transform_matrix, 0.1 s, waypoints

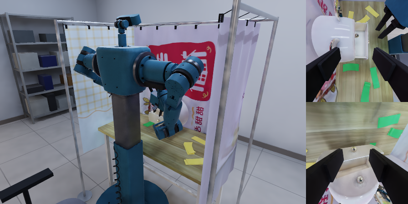R 285 -17 215, 22 31 -92, 0 95 32, 46. L 396 99 331, -1 -53 -85, -100 1 1, 58. Camera -692 -782 750, 72 60 -34, 64 -77 0
right matrix: -0.974 0.001 0.224 0.285 0.073 0.947 0.313 -0.017 -0.212 0.322 -0.923 0.215; gripper: 0.046
left matrix: -0.002 -1.000 -0.007 0.396 -0.846 0.005 -0.533 0.099 0.533 0.005 -0.846 0.331; gripper: 0.058

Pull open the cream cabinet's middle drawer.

right matrix: -0.974 0.000 0.225 0.288 0.082 0.932 0.353 -0.017 -0.210 0.363 -0.908 0.205; gripper: 0.043
left matrix: -0.005 -1.000 0.007 0.409 -0.847 0.001 -0.532 0.097 0.532 -0.008 -0.847 0.328
